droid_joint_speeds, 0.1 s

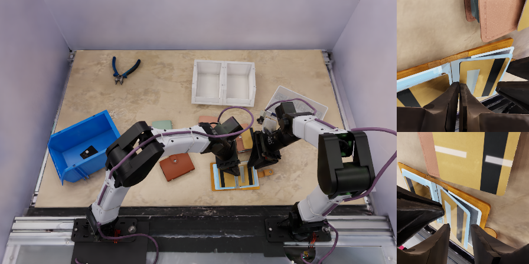R joints 6 94 49 -43 -35 2, 215 -181 36, -4 57 -82, 7 -82 -57, 25. L joints -57 121 82 -27 13 -62, 195 -123 18, 1 -46 -89, 4 -89 46, 0. Camera -162 10 959, 48 0 -88, 0 -100 0

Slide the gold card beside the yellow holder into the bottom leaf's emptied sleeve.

[0.03, -0.02, 0.06, -0.06, 0.00, 0.04, 0.70, -0.01, -0.01, -0.02, 0.01, 0.00, -0.01, 1.00]
